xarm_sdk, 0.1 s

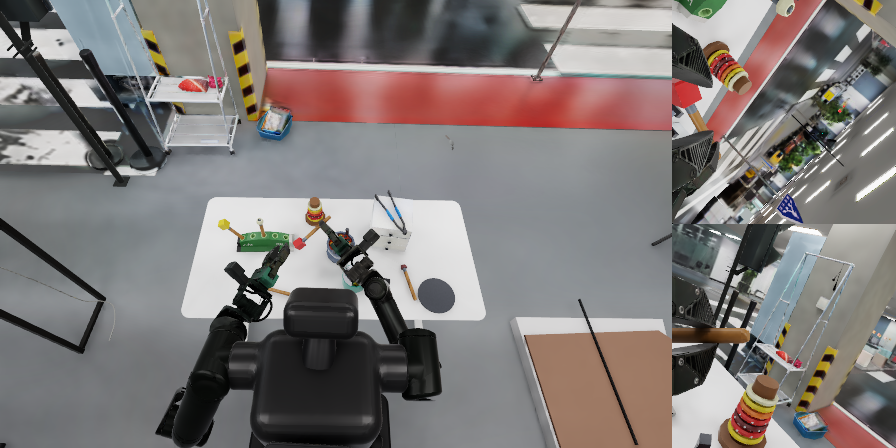R 576 13 218, 83 53 -16, 11 -43 -89, 14. L 457 151 245, 94 -33 -12, -15 -70 70, 43. Camera -169 -22 1339, 55 -1 -83, 1 -100 2
right.set_servo_cartesian([576.1, 13.3, 218.1, -100.0, -24.8, -53.1])
right.set_gripper_position(121)
left.set_servo_cartesian([456.8, 151.4, 244.6, 100.1, -44.9, 63.6])
left.set_gripper_position(376)

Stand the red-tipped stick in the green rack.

right.set_servo_cartesian([585.4, 14.8, 223.3, -102.1, -16.0, -53.8])
right.set_gripper_position(0)
left.set_servo_cartesian([456.8, 151.4, 244.6, 100.1, -45.0, 63.6])
left.set_gripper_position(372)
